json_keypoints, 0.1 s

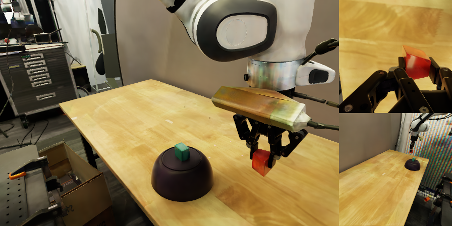R 629 -309 115, 4 0 -100, -16 99 0, 32. Camera 275 -526 409, 46 78 -43, 84 -54 -6
{"arm": {"points": [623.3, -309.2, 234.5, 632.8, -334.5, 114.7, 624.4, -283.3, 114.5]}}

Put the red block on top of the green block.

{"arm": {"points": [588.0, -263.0, 274.2, 590.3, -273.2, 154.2, 587.0, -253.4, 154.2]}}
